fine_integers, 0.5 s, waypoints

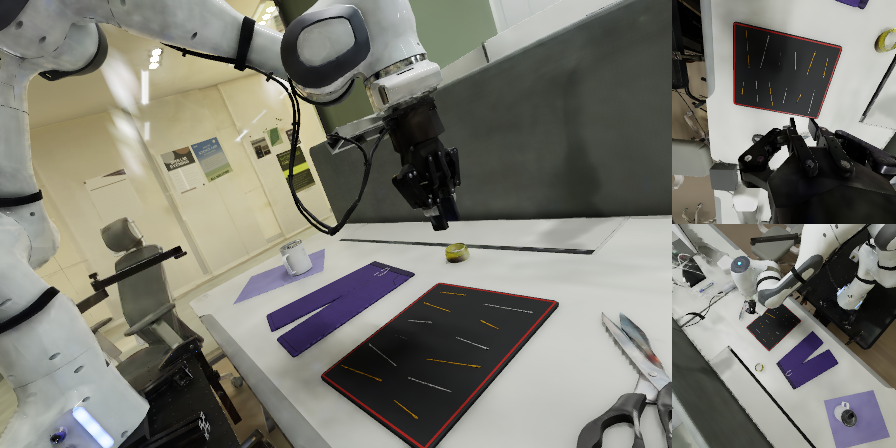R 533 -328 204, -1 -2 -100, 99 16 -1, 30. Camera 167 -677 353, 48 86 -20, 77 -52 -37
53287,-32781,20377,20328,23848,-391,2965

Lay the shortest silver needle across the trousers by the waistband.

50881,-34937,19244,21754,22657,51,2970
